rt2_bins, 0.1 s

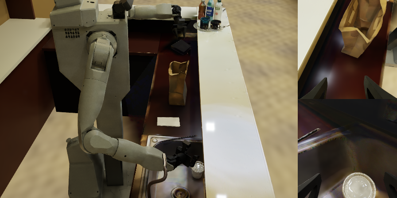R 480 -339 198, 72 63 -30, 66 -75 1, 85. L 524 522 547, 9 -70 -71, -99 -12 0, 50. Base. Head -6 57. Camera 148 -1655 1495, 5 82 -56, 100 -6 0

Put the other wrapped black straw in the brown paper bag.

0 121 135 136 128 128 124 15 128 128 128 128 128 128 115 128 128 128 128 128
